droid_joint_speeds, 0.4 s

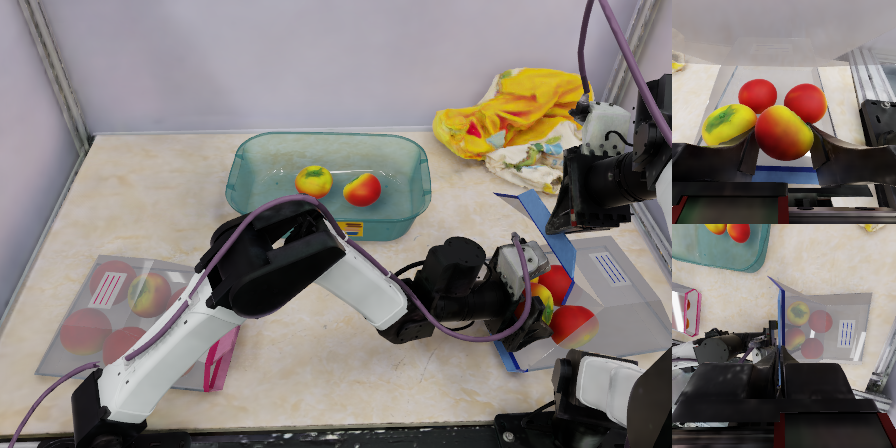R joints -16 50 60 -65 -25 -11, 198 -295 223, 61 26 -74, 13 -96 -23, 4. L joints -70 139 83 44 9 2, 184 -305 49, 16 -97 -19, -99 -17 1, 68. Camera -332 30 750, 72 -4 -69, -6 -100 0

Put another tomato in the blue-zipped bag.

[0.00, 0.00, 0.00, 0.00, 0.00, 0.00, 1.00, 0.00, 0.00, 0.00, 0.00, -0.01, -0.01, 0.67]
